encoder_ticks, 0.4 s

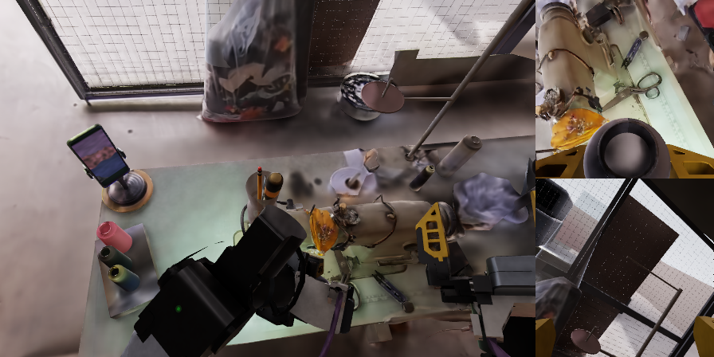R joints -21 45 84 -20 -17 -30, 209 -258 580, 95 -5 31, -22 -80 56, 76. L joints -51 97 121 -74 24 60, 198 -119 357, 6 -71 -71, -86 33 -40, 34. Camera 106 -7 852, 50 -11 -86, -13 -99 5
1810,2560,3006,1822,1852,1705,76,1469,3154,3424,1204,2316,2726,34

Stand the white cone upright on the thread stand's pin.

2057,2381,2758,1875,1945,1729,76,1642,3071,3381,1345,2600,2672,22
